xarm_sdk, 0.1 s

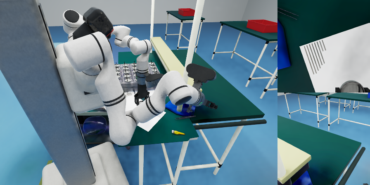R 426 -314 204, 77 24 -58, 30 -95 0, 62. L 253 -41 70, 0 0 -100, -99 -12 0, 47. Camera -70 -654 629, 36 73 -58, 90 -44 0
right.set_servo_cartesian([426.4, -314.0, 204.1, 179.9, -54.3, 17.5])
right.set_gripper_position(850)
left.set_servo_cartesian([253.0, -40.9, 70.3, -179.9, 0.2, -83.1])
left.set_gripper_position(644)

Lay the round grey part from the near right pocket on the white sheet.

left.set_servo_cartesian([251.6, -63.1, 53.0, -180.1, -0.1, -83.5])
left.set_gripper_position(493)
